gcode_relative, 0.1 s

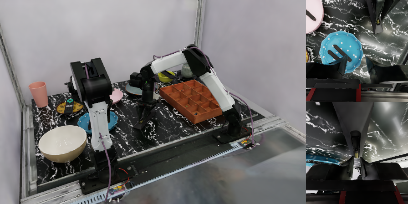R 275 42 34, -15 19 -97, -78 -63 0, 20. L 298 226 82, 25 -66 -70, -93 -37 2, 62. Camera -633 421 705, 78 -37 -51, -44 -90 0

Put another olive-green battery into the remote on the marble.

T1 G91 G1 X0.7 Y1.0 Z13.0 A0.0 B0.0 C0.0 S19.9
T2 G91 G1 X0.0 Y0.0 Z0.0 A0.0 B0.0 C0.0 S61.8
